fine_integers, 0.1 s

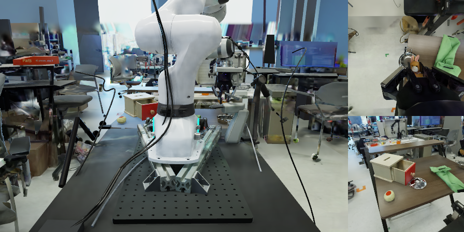R 579 -235 111, -30 -1 -95, -4 100 1, 30. Camera -781 -27 413, 96 4 -27, 4 -100 0
57930,-23518,11119,626,-28355,-20,2960

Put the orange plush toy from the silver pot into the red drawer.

58337,-16770,11909,1269,-28516,24,0
